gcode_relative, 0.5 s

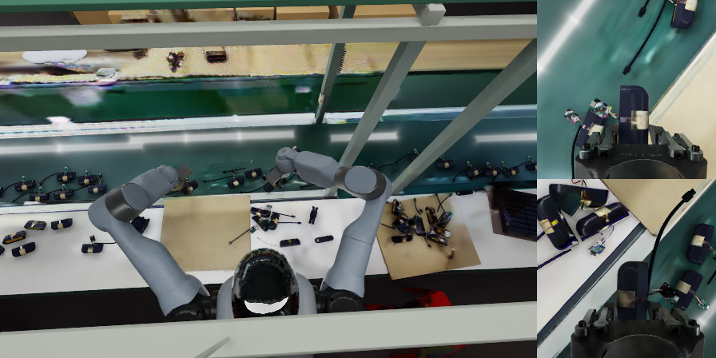R 558 -67 115, 15 14 -98, 70 68 20, 41. L 556 368 85, 27 0 -96, -77 -61 -21, 41. Camera -12 0 1296, 45 -3 -89, -5 -100 1

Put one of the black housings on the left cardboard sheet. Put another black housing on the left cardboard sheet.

T1 G91 G1 X-85.9 Y105.7 Z-2.9 A0.0 B0.2 C4.0 S0.0
T2 G91 G1 X-82.6 Y26.4 Z-2.3 A-0.2 B-0.2 C-19.5 S0.0
